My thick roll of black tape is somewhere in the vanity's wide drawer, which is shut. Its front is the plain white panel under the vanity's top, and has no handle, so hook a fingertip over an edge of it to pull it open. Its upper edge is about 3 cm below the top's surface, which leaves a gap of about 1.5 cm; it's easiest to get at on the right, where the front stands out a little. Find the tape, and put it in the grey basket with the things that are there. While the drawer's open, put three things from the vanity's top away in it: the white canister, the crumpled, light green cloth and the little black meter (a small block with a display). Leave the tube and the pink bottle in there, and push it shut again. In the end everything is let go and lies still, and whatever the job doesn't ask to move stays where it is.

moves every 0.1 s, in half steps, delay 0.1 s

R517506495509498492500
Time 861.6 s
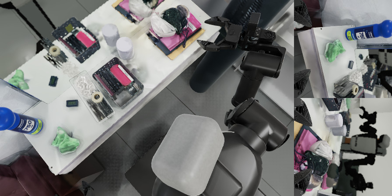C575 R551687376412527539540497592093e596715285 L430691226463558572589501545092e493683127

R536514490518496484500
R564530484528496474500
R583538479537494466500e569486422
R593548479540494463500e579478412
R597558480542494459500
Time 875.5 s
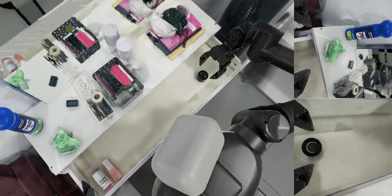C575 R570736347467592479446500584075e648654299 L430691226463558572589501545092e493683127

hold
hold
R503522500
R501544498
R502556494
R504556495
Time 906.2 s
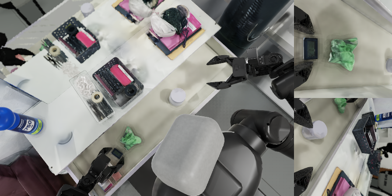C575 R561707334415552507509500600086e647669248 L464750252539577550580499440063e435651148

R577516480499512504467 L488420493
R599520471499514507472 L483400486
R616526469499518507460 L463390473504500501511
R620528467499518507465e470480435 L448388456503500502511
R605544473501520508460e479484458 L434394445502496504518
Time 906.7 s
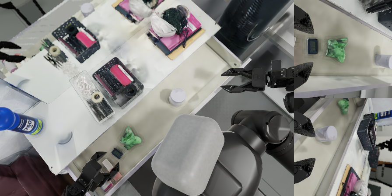C575 R583711327413547516518499598042e640669232 L460729245541577549579497438067e448654134

R591560478499520507464 L433394442503496502513
R557584489498518509477 L441408449503496502515
R532598505500516510492 L448422456502496504510
R507592511500512510500e497538523 L465446470502498504509
R499584514501512508500e505524527 L474464482502498501505
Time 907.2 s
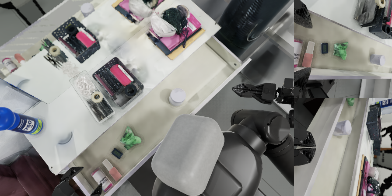C575 R599729324414541530533499594000e634674227 L447706232540577550579499439088e462656125

R497562508499506504500 L487482490
R498544503498504503500 L494494498
R498518506
R499506502e512490507
Re513486506
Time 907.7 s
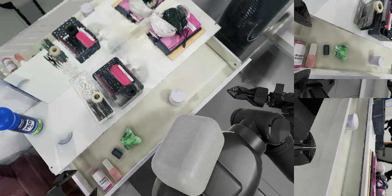C575 R599740326414538535537500593000e635679231 L444703230539577550580499440092e463656125

R502502497
hold
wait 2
R490502513
R480502525502502501500
R476500524
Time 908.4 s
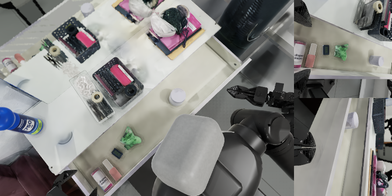C575 R598741327414538535538500592000e637677233 L445703230539577550580499440092e463656125

R479500517e530472526
R479500517e539464531
R480504512
R469500526
R458496541
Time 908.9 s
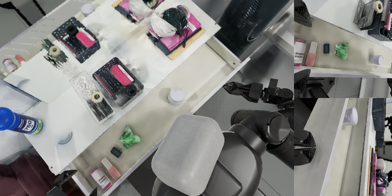C575 R594742333415538536539501592000e641674238 L445703230539577550580499440092e463656125

R441492555e520502546
R434492565e519506556
R429492567
R430492569
R429490571
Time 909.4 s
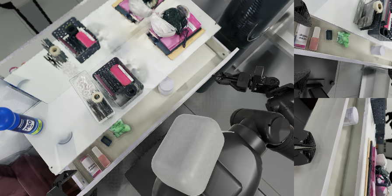C575 R581742347415538536539501592000e644677249 L445703230539577550580499440092e463656125

R429490571
R434490565
R439490558e484536549
R451490546e484532536
R461490536
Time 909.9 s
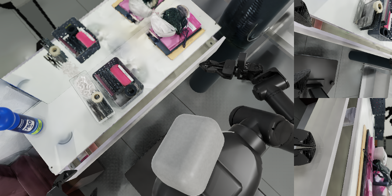C575 R566742363415538535538501592000e643684263 L445703230539577550580499440092e463656125

R473494527
R479494524
R482494519
R485494516
R490496510
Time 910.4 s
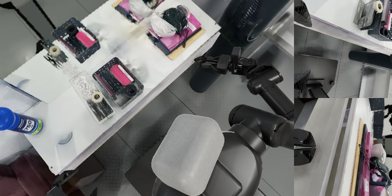C575 R561741368414538535538500592000e641687268 L445703230539577550580499440092e463656125

R493496505
R496496505
R496496505
R496494505
R496494505
R496494505
R496494502
R519488495500500500514
R541482487500500500509
R565476475500502500540
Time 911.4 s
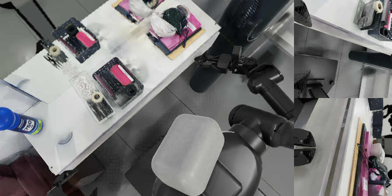C575 R562740368414537535538501593004e642686268 L445703230539577550580499440092e463656125

R576472468500502500540
R561478477500500500540
R541484484500500500540
R521492493500502500540
R507498498501502498535
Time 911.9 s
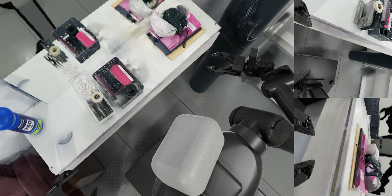C575 R576735363414537535538501592063e645681261 L445703230539577550580499440092e463656125

R498498499500500500522
R498500499500500500510
Re495506496
hold
hold
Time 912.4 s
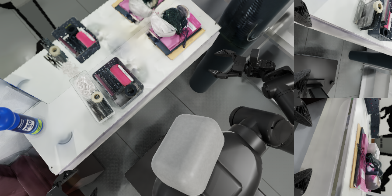C575 R576735363414537536539501592092e645681260 L445703230539577550580499440092e463656125

hold
hold
hold
hold
hold
